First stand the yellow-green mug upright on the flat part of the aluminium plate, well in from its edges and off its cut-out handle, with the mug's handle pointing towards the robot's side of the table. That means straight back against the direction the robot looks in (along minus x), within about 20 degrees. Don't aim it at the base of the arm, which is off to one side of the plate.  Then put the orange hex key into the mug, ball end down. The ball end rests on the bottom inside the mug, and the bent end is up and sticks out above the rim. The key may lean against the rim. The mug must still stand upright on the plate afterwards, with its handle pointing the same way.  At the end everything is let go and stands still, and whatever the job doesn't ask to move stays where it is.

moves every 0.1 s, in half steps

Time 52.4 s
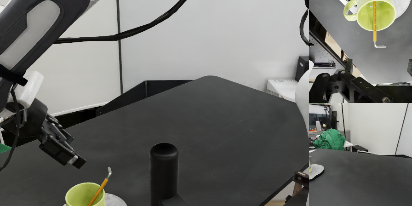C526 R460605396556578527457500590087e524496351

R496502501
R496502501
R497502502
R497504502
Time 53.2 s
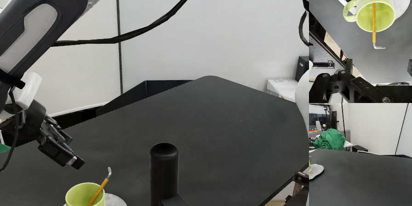C526 R459605397556578527456500590087e523496351

hold
hold
hold
hold
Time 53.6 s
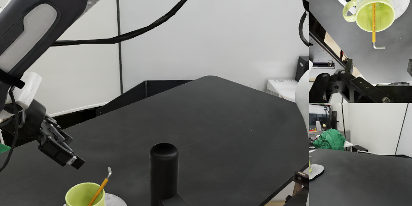C526 R459605397556578527456500590087e523496351

hold
hold
hold
hold
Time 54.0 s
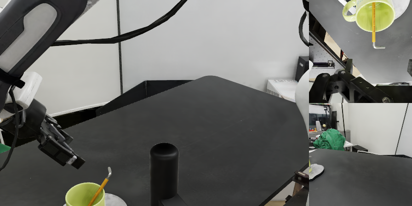C526 R459605397556578527457500590087e523496351

hold
hold
hold
hold
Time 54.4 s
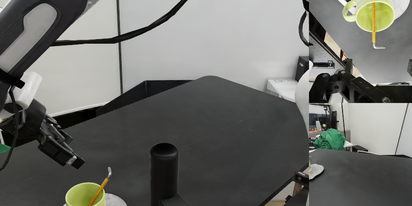C526 R459605397556578527456500590087e523496351

done
